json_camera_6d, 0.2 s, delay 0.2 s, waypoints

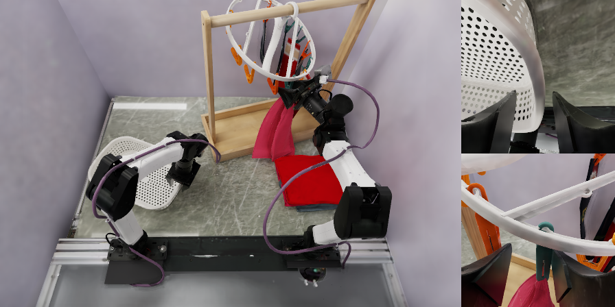R 178 -221 817, -63 -75 20, 76 -55 34, 46. L -198 120 949, -21 46 86, 91 42 0, 45. Camera 957, 2 -52 -85
{"right": {"position": [0.178, -0.221, 0.817], "rotation": [0.148, -0.367, -0.918, 0.761, -0.552, 0.343], "gripper": 0.046}, "left": {"position": [-0.198, 0.120, 0.949], "rotation": [0.359, -0.783, 0.508, 0.910, 0.415, -0.003], "gripper": 0.045}}

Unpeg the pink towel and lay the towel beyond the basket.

{"right": {"position": [0.180, -0.223, 0.815], "rotation": [0.147, -0.352, -0.924, 0.765, -0.552, 0.332], "gripper": 0.046}, "left": {"position": [-0.194, 0.117, 0.947], "rotation": [0.371, -0.784, 0.498, 0.907, 0.422, -0.012], "gripper": 0.045}}
